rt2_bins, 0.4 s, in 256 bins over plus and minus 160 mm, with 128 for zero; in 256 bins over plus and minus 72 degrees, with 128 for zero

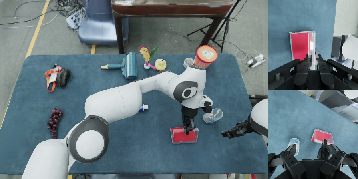R 335 -417 236, -2 22 -98, -38 90 21, 85. L 363 -294 71, -65 -1 -76, -76 -1 65, 9. Camera 239 -27 856, 41 -1 -91, -2 -100 0

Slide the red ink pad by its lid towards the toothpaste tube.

0 128 128 128 128 128 128 1 129 200 130 128 128 159 254
